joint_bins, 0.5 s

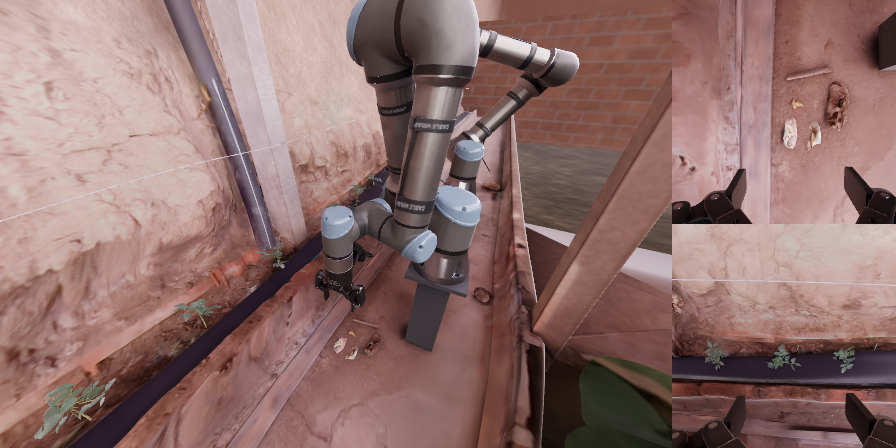R joints -72 -53 -112 -78 81 16, 371 -371 620, 47 -1 -88, -1 -100 1, 88. L joints -25 -111 -156 -8 88 157, 238 474 98, 0 -9 -100, -100 3 -1, 88. Camera 6 959 690, 39 -77 -50, -89 -46 0

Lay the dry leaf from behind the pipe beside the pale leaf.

done
